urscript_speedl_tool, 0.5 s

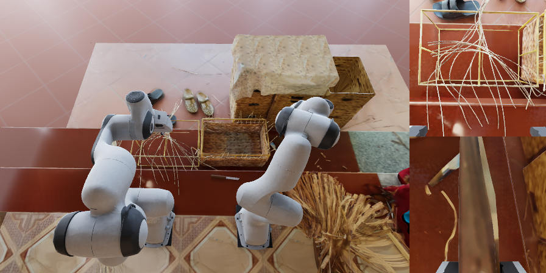R 607 1209 674, 1 100 2, 20 -2 98, 29. L -252 938 513, 2 100 1, 100 -2 0, 78. Camera 1385, -1 88 47, 100 1 0

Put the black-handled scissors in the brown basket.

speedl(in_tool([0.124, -0.032, -0.064, 0.00, 0.00, -0.05]), a=5) # right
rq_move(255) # right
speedl(in_tool([0.000, 0.000, 0.000, 0.00, 0.00, 0.00]), a=5) # left
rq_move(1) # left
